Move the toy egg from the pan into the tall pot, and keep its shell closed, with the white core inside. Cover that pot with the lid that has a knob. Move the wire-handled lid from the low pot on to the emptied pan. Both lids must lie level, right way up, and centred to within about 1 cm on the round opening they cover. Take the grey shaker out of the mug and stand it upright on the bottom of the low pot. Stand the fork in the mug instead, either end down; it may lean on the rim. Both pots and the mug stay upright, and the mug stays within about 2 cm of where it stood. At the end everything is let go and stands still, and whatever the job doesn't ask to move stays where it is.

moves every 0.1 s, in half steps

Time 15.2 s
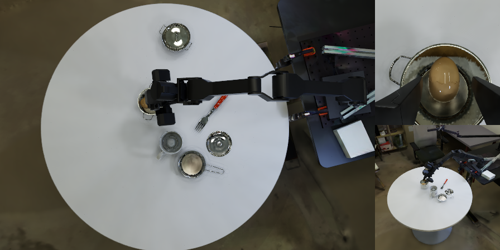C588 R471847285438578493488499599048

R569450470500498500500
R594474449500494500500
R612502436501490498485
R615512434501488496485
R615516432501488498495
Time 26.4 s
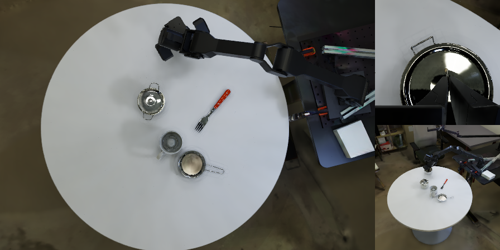C588 R493851343472585545584500554001

R506458467500486500500
R509458452500482500500
R510468444500482500500
R509474440498480499500
R507484455500486498500
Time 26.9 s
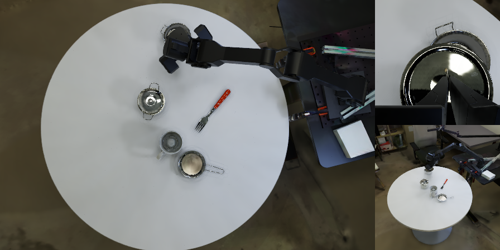C588 R494842331466585540575499566001

R504488468500490500500
R502494485
R501496498
hold
hold
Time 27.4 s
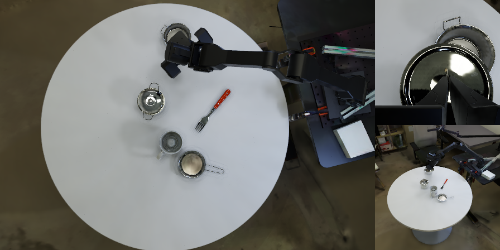C588 R495841329465585539574500568001

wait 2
R504498483500494500500
R506498467500490500500
R509498440500480498500
R512494417500474498500
R518494394500466500500
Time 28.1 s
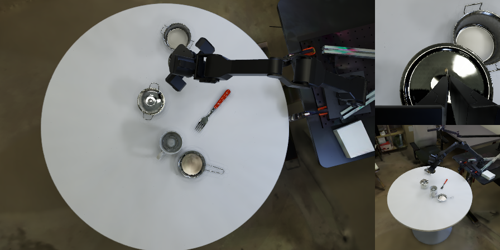C588 R497840315460586533563499578001

R521494379500462500500
R521496371500460500500
R521494371500458498500
R523494372498458500500
R523492370498456500500
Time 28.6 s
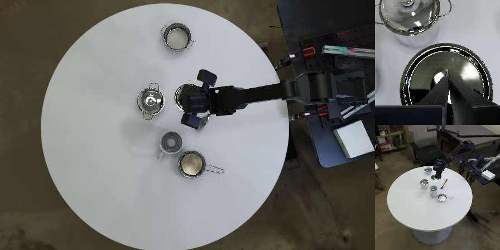C588 R503839284452586516531500595001

R523494370500456500500
R523494370500456500500
R523496370500456500500
R523498372500456500500
R520498375500456502500
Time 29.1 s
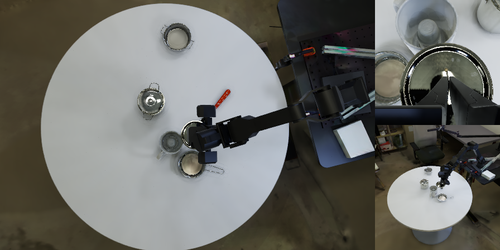C588 R508838252449586497493500600001

R518502378500458502500
R512516392500462502500
R505528408499464502500
R494546436499470502500
R487558456500476500500
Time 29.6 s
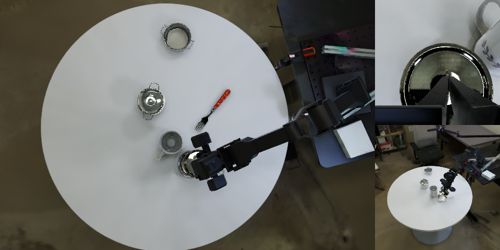C588 R509845229451585481463500593001

R481558482500484502500
R481552497500492502500
R484544504
R489536505
R497528503
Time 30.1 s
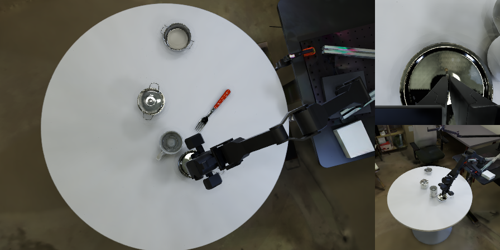C588 R506857229452585479458499591001

R497522503500498500500
R498512500
R498506500
hold
hold
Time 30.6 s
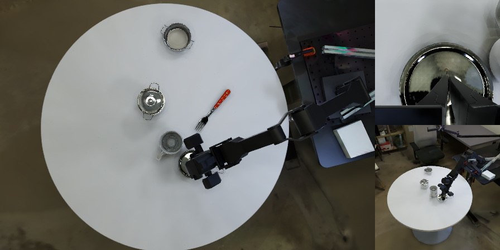C588 R505858229451585478457499590001

hold
R504504501
hold
R500500502500500500514
R500500500500500500514
R502502500500500500510
R500496498
R498496499
